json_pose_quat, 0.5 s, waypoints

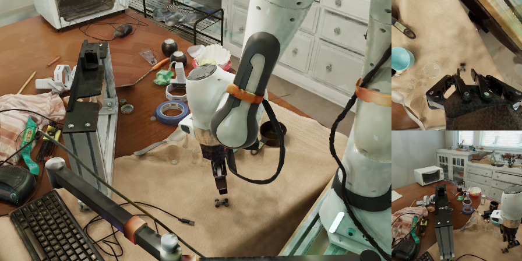R 311 96 78, -17 -5 -98, -64 77 7, 38. Camera -118 763 948, 46 -60 -65, -79 -61 0
{"arm": {"position": [0.311, 0.096, 0.078], "rotation": [0.088, 0.342, -0.936, -0.005], "gripper": 0.038}}

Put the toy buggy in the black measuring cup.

{"arm": {"position": [0.308, 0.098, 0.017], "rotation": [0.088, 0.340, -0.936, -0.005], "gripper": 0.039}}
